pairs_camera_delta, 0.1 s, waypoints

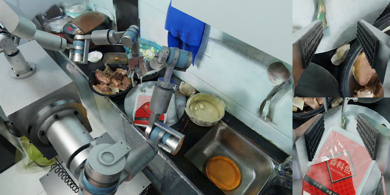R -7 -116 1016, -19 8 98, 92 -34 20, 40. L -58 -92 1223, 0 63 77, -96 21 -17, 41. Camera 979, 1 -64 -77

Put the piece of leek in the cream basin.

R: position x=-1 y=+0 z=+0 grip=+1 | L: position x=-110 y=-82 z=-37 rotation rx=+0.0 ry=-12.3 rz=-14.6 grip=+2
